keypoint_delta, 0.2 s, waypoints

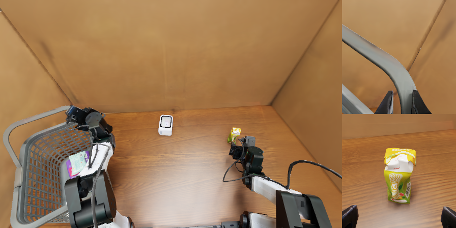R 362 718 420, 15 39 91, 99 -1 -16, 80. L -442 474 456, -86 -15 48, 50 -44 75, 16. Camera 851, -2 74 67, 100 2 0

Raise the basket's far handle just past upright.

R500501500495500500504499499 L500500498496504494502498501
